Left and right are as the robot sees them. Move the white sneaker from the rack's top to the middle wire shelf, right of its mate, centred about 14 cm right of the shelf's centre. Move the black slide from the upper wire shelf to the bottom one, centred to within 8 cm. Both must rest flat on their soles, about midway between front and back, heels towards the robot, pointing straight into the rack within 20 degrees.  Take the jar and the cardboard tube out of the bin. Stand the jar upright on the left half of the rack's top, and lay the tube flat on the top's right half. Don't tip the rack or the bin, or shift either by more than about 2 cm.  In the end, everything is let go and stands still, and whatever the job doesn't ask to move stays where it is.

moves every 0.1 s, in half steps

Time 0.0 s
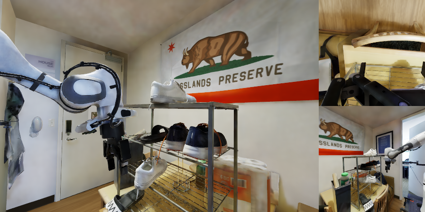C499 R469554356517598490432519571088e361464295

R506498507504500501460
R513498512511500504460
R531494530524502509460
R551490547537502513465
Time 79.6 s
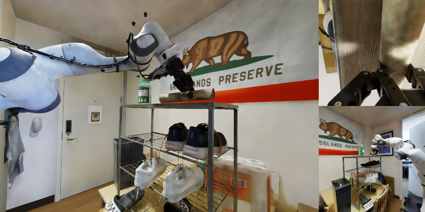C499 R538485388555583503554461575034e401482345

R488534511506496507490
R488528509506498507490
R488524509505498505490
R486524509505496505490
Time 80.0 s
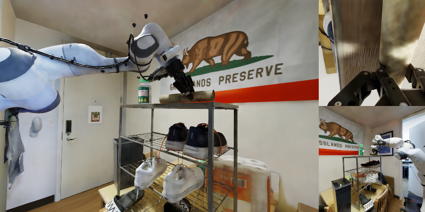C499 R538486388555583504554461575034e401482345

R486524509505496505490
R487522507505498505490
R488516500503498505490
R493508495
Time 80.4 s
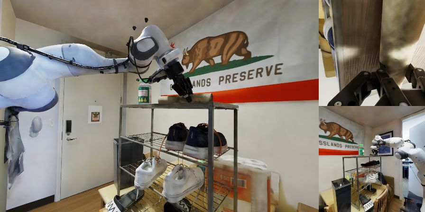C499 R537488390554584506553461575034e399482345

R497502495
R499500496
hold
hold
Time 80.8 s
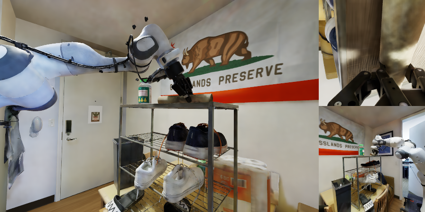C499 R537489389553585506554461574034e399481345

hold
hold
R500498500500500500514
R500498500500500500511
R500496500500500500522
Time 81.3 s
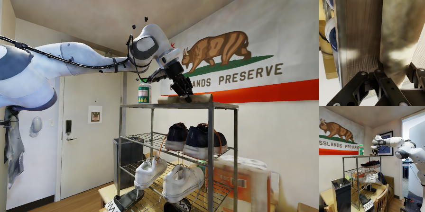C499 R537489389553585506554461575043e399481345

R500494500500500500516
R500492500500500500509
R500490500
R496482499
R491474498
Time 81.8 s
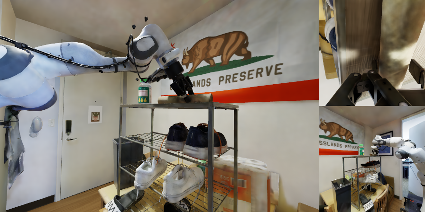C499 R537488389553584507554460575056e399481345

R477454497
R463440491
R450428484
R440424478
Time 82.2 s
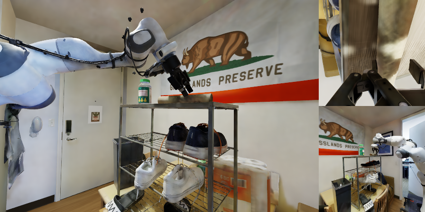C499 R533481389554584507552460575056e398479343

R428426468
R421430461
R427446464
R436462468503504505500
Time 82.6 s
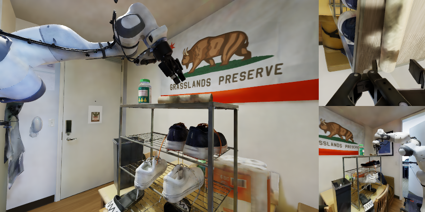C499 R523469384555583506552461576056e392475339

R452480475503504505500
R463490481503504505500
R473496489503504504500
R478498492503504504500
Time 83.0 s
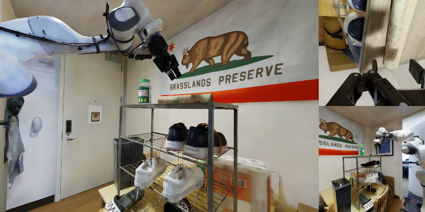C499 R519467381554584506552461576056e388472336

R483498495503504504500
R487498499502504502500
R489498498502506502500
R489496498502506502500
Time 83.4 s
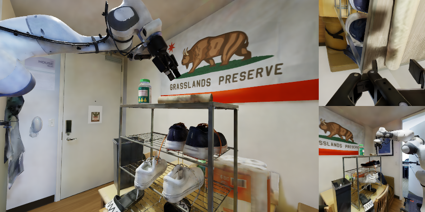C499 R518467381553584506552462576056e388472335

R491496498502506502500e498496490
R491496498e498496490
R494496499
R495498505
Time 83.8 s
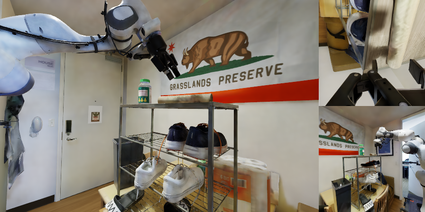C499 R517467380553584505554461575056e387472335

R497500505
hold
hold
hold
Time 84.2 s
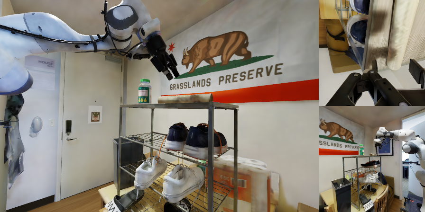C499 R517467381553585506554461575056e387471334

hold
hold
R504498497
R504498497
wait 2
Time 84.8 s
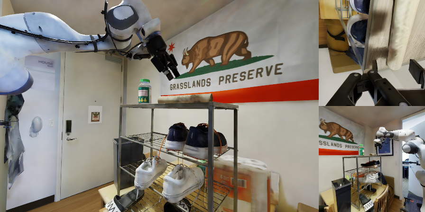C499 R517467380553585506554461575056e387471334

hold
hold
hold
hold
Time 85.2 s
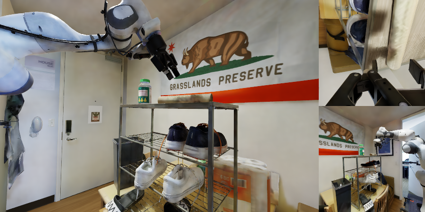C499 R517466380553585506554461575056e388471334

hold
hold
hold
hold
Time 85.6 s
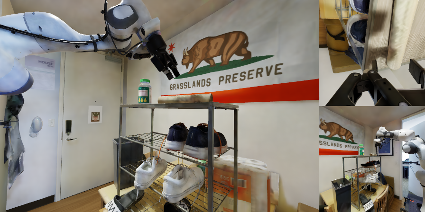C499 R517466380553585506554461575056e388471334

hold
hold
hold
hold
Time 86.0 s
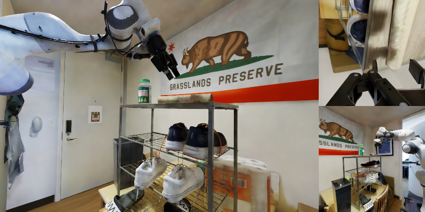C499 R517467380553585506554461575056e388472334

hold
hold
hold
hold
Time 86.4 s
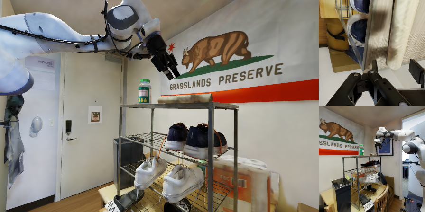C499 R517467380553585505554461575056e388472334

done
